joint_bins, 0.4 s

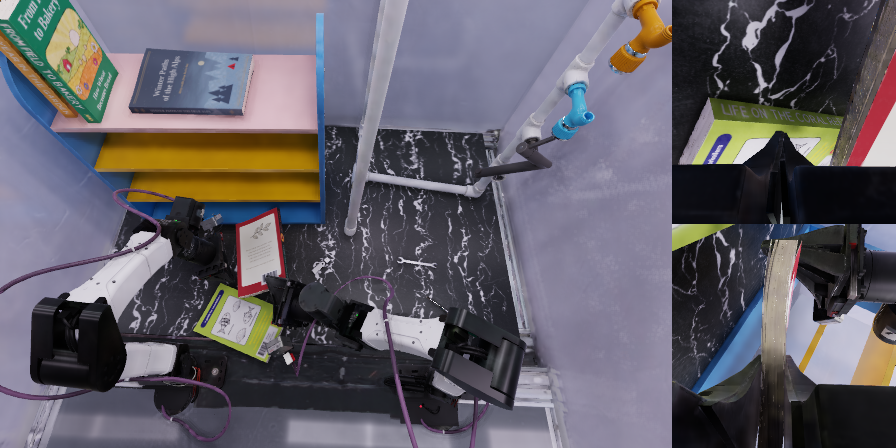R joints 67 91 37 29 -6 -103, 190 101 120, 25 87 -41, -7 44 89, 13. L joints -4 84 51 -50 21 -21, 219 216 61, 9 -37 -93, 24 -89 38, 0. Camera -28 -41 903, 44 0 -90, 4 -100 2

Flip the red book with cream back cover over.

128 128 128 128 128 128 0 128 128 128 127 128 129 0
